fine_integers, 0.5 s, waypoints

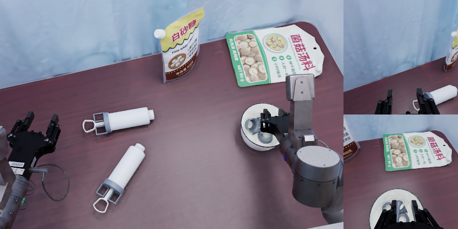R 386 -235 106, 73 -18 -65, -24 -97 0, 27. L 463 261 193, 89 -37 -26, -39 -92 0, 44. Camera 105 85 846, 42 -11 -90, -26 -97 0
38553,-23515,10623,27501,-3369,12574,2735,46274,26080,19335,22706,-4610,17499,4369

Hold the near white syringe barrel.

38840,-19825,10931,28307,-1047,12638,6418,46270,26079,19336,22701,-4623,17485,4514
